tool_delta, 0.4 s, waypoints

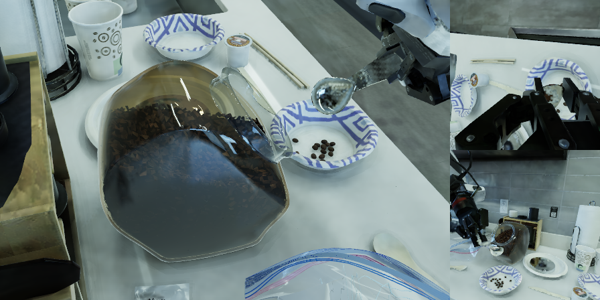R 201 329 548, -1 73 69, 39 64 -67, 29. Camera 503, 0 65 76, 100 0 0

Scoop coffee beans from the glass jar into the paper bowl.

R490504457462487523471
